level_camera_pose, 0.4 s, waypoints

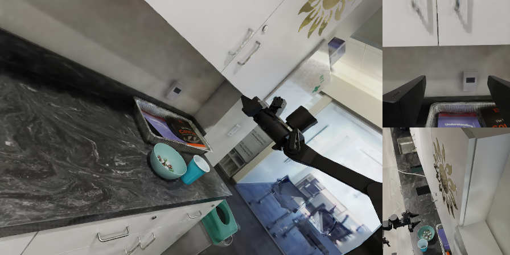R 267 -2 669, -61 -5 79, 79 2 61, 62. Camera 440, 24 29 93, 77 -64 0
R567500417439495579579502561062

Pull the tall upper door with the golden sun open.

R559489429444458571578501563051
